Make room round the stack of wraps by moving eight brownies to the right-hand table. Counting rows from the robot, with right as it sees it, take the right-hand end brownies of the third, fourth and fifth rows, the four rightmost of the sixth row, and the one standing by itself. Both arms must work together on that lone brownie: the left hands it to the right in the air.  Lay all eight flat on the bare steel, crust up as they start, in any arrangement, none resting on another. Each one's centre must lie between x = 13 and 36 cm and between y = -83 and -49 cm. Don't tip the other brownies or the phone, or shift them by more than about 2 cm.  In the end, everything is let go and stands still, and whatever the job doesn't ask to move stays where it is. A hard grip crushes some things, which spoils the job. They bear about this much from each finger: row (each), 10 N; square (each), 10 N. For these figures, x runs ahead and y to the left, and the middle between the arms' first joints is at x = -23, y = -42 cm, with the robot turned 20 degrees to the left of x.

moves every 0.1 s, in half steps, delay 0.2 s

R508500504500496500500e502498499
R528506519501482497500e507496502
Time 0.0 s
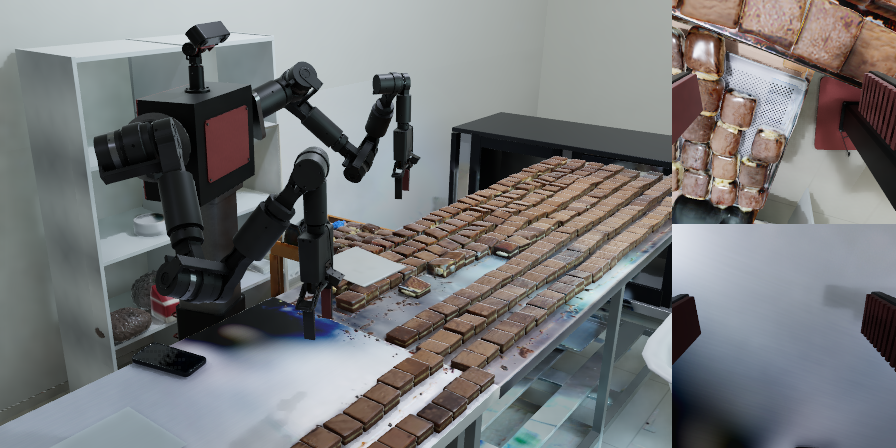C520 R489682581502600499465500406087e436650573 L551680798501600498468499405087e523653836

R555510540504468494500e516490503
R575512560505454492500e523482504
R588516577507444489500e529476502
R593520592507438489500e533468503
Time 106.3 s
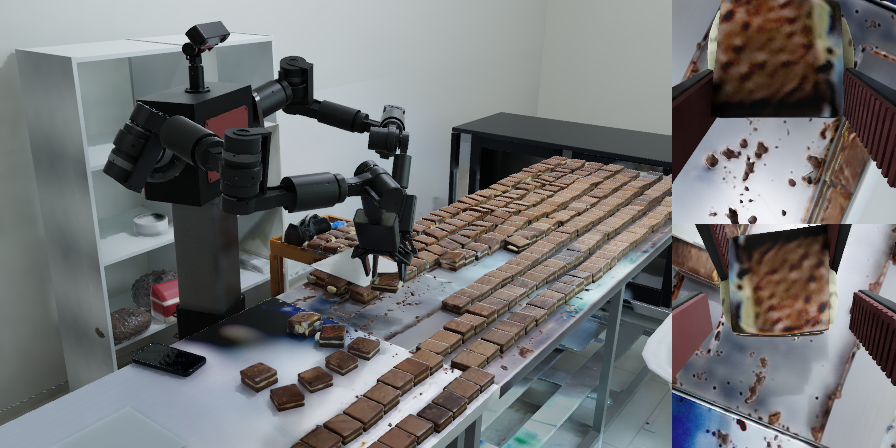C520 R529685658515587547595500469078e454599563 L531693666488588455404500527066e541612787

R499512503500498500500
R501510504
R501510502
R501506502
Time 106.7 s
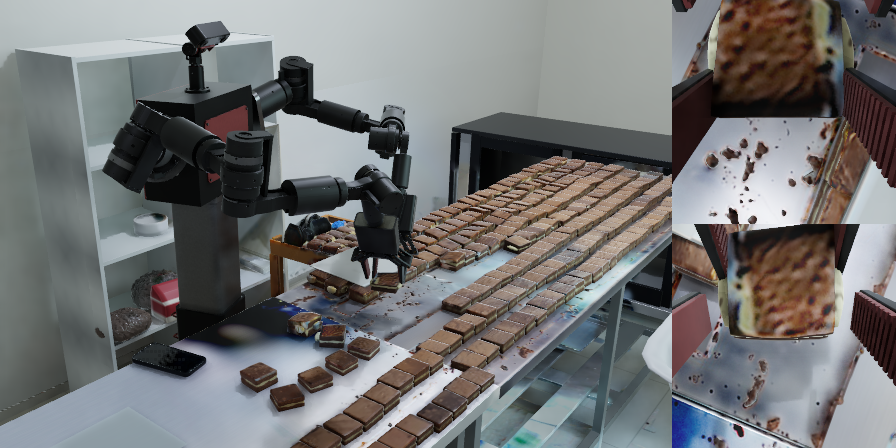C520 R529688658515587548595500470079e454600563 L531693666488588455404500527066e541612787

R501506502
R501506502
R499506503
R499506503
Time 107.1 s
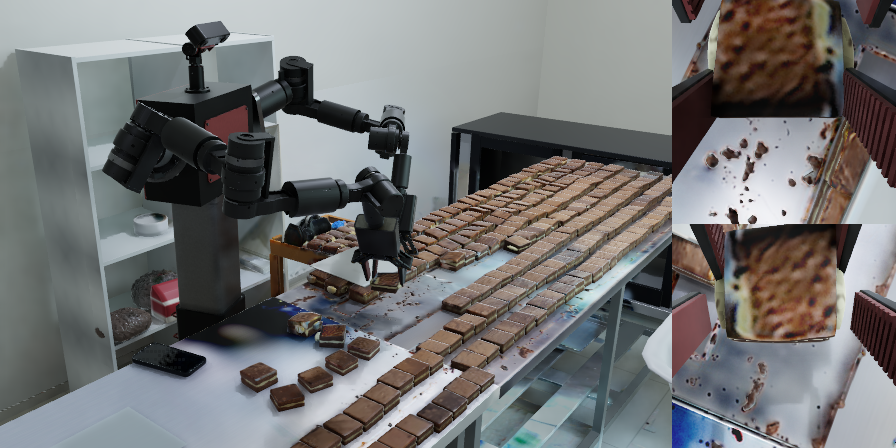C520 R529689659515587548595500470079e454601564 L531693666488588455404500527066e541612787

R501504502
R501504502
R501506502
R501506502
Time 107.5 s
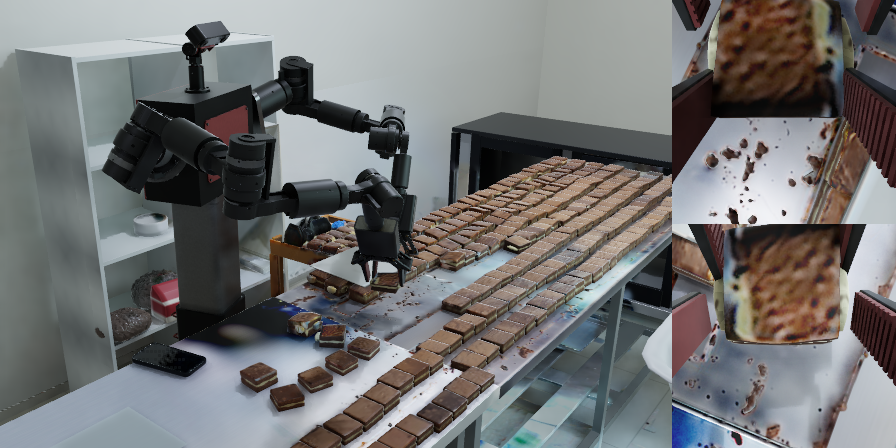C520 R529690659515587548595500470079e455602564 L531693666488588455404500527066e541612787

R501504502
R501504502
R501506502
R501506502
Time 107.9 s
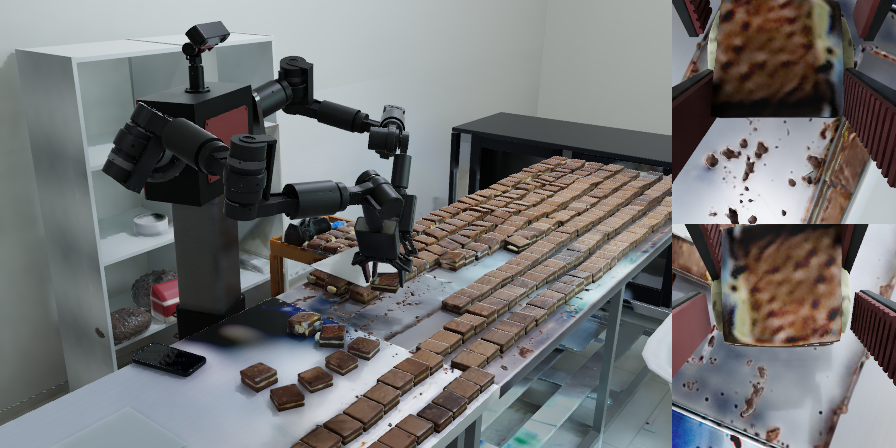C520 R529691660515587548595500470079e455602564 L531693666488588455404500527066e541612787

R501504502
R501504502
R501504502
R501502502500498500495
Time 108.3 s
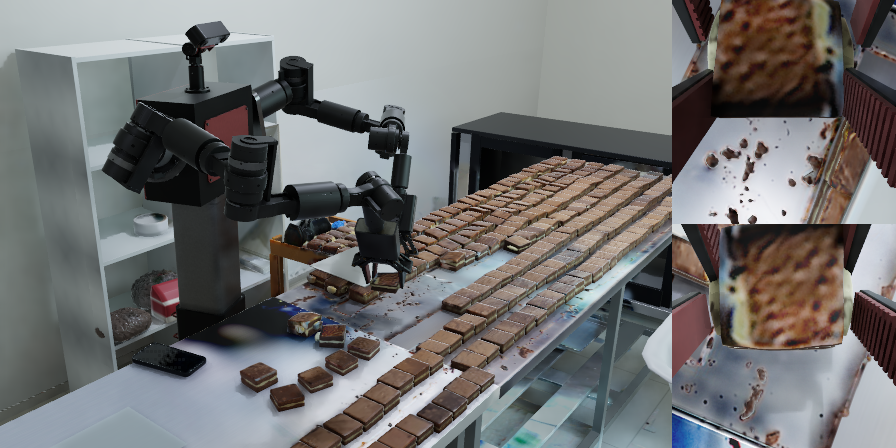C520 R529692660515587548595500470079e455602565 L531693666488588455404500527066e541612787

R500500500500498500495
R500500500500500500495
R500500500500500500495
R500500500500500500495
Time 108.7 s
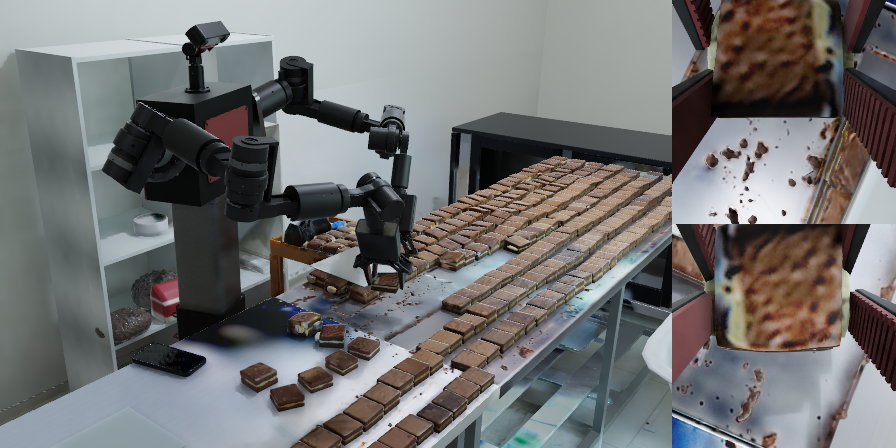C520 R530692660515587548596500470074e455603565 L531693666488588455404500527066e541612787

R500500500500500500495
R500500500500500500495
R500500500500500500495
R500500500500500500495
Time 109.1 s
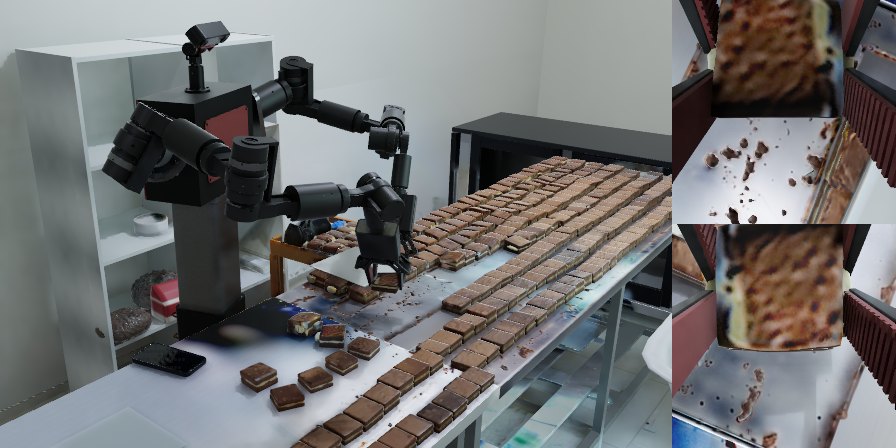C520 R530692660515587548596500470068e455603565 L531693666488588455404500527066e541612787

R500500500500500500495
R500500500500500500495
R500500500500500500495
R500500500500500500509
